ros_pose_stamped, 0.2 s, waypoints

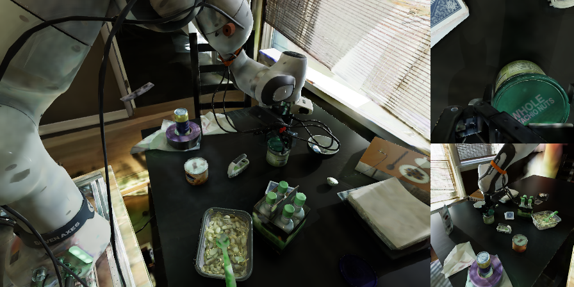R 672 29 84, -1 -1 -100, -4 100 -1, 84. Camera 156 -401 641, 39 66 -65, 86 -52 -1
pose: {position: {x: 0.6720, y: 0.0288, z: 0.0838}, orientation: {x: 0.022, y: -1.000, z: 0.003, w: 0.003}}
gripper: {position: 0.0836}

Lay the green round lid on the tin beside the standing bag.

pose: {position: {x: 0.6759, y: 0.0299, z: 0.0752}, orientation: {x: 0.022, y: -1.000, z: 0.003, w: 0.003}}
gripper: {position: 0.0576}
